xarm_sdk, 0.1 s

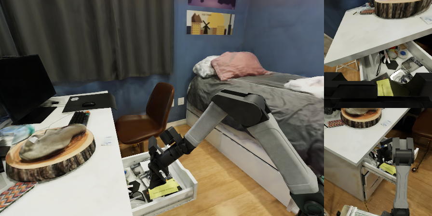R 396 298 -43, 21 78 -59, 92 -37 -15, 73. Camera -74 463 497, 84 -39 -39, -43 -90 -2
arm.set_servo_cartesian([395.8, 297.8, -42.7, -165.4, -52.2, 56.4])
arm.set_gripper_position(840)

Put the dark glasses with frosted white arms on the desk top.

arm.set_servo_cartesian([398.1, 313.4, -57.3, -165.5, -51.5, 56.9])
arm.set_gripper_position(748)
